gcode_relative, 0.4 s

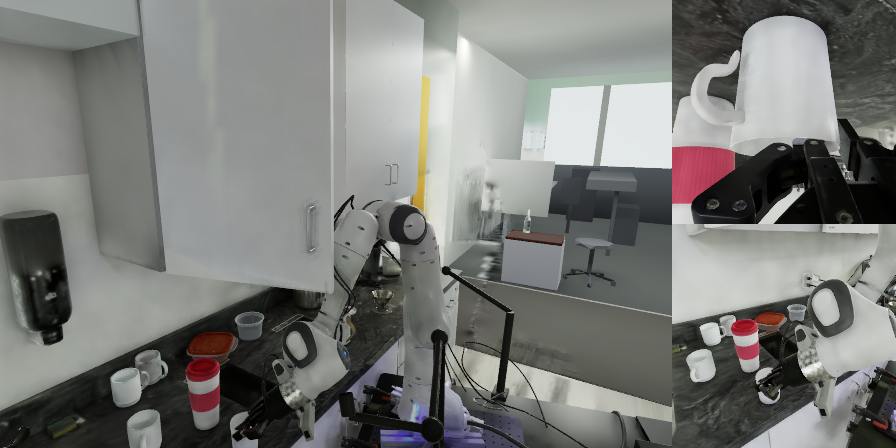R 411 384 74, 73 26 -64, -34 94 0, 18. Camera -98 1135 817, 31 -92 -22, -95 -32 0

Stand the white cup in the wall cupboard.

G91 G1 X0.4 Y-0.2 Z0.0 A0.0 B-0.1 C0.2 S0.0
